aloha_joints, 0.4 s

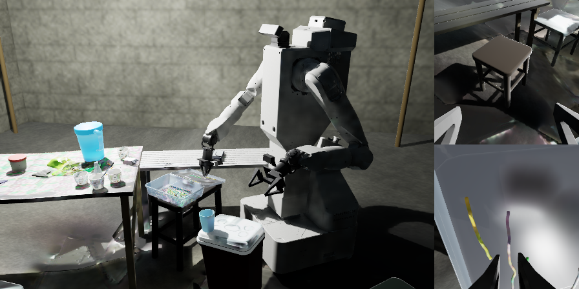R joints 1 -55 38 108 44 -9 60, 392 -265 431, 16 11 -98, 85 49 20, 17. L joints -33 8 25 -132 21 35 -3, 395 451 678, 88 27 -38, 30 -96 0, 89. Camera 979 1657 1347, -30 -89 -34, -95 32 0
[-0.578, 0.132, 0.434, -2.298, 0.367, 0.607, -0.057, 0.99, 0.017, -0.964, 0.660, 1.883, 0.773, -0.151, 1.039, 0.19]

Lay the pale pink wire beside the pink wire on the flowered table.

[-0.578, 0.132, 0.434, -2.298, 0.367, 0.607, -0.057, 0.99, 0.017, -0.951, 0.670, 1.872, 0.787, -0.152, 1.029, 0.21]
